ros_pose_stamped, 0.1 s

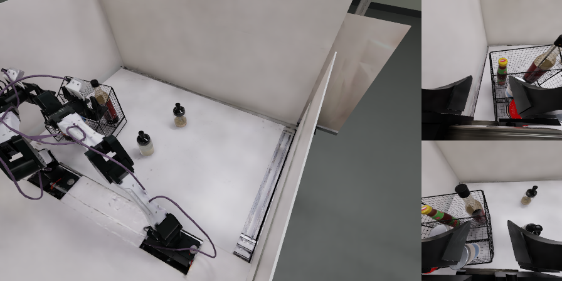R 268 201 257, 97 6 -24, 4 -100 -6, 91. L 229 462 261, 99 9 -9, 9 -99 -7, 91. Camera -150 -528 935, 54 27 -80, 45 -89 0
right_pose: {position: {x: 0.2683, y: 0.2011, z: 0.2570}, orientation: {x: -0.786, y: 0.001, z: -0.617, w: 0.036}}
right_gripper: {position: 0.0907}
left_pose: {position: {x: 0.2290, y: 0.4621, z: 0.2615}, orientation: {x: -0.739, y: -0.007, z: -0.672, w: 0.056}}
left_gripper: {position: 0.0911}

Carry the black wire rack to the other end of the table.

right_pose: {position: {x: 0.2646, y: 0.1988, z: 0.2561}, orientation: {x: -0.793, y: -0.029, z: -0.608, w: 0.026}}
right_gripper: {position: 0.0917}
left_pose: {position: {x: 0.2298, y: 0.4719, z: 0.2383}, orientation: {x: -0.760, y: -0.049, z: -0.647, w: 0.031}}
left_gripper: {position: 0.0918}
